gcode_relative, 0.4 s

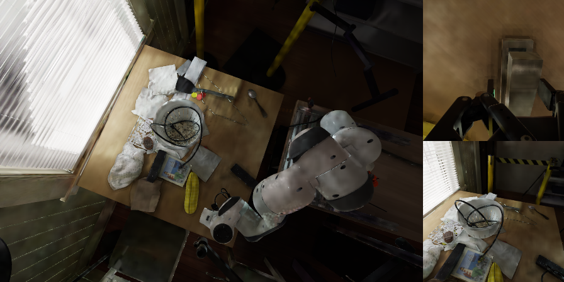R 340 450 28, -1 0 -100, -67 74 0, 54. Camera 453 272 1101, 4 -16 -99, -95 -31 1

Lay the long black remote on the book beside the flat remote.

G91 G1 X-23.8 Y-23.0 Z54.8 A-0.1 B-2.7 C-1.0 S54.4
